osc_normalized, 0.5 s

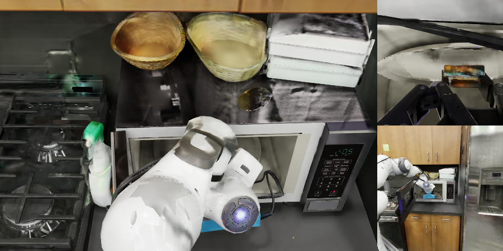R 800 253 107, 68 42 -60, -53 85 0, 43. Camera 153 5 953, 63 31 -71, 44 -90 1

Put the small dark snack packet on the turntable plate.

[0.039, 0.026, -0.098, 0.000, 0.000, 0.000, 0.95]
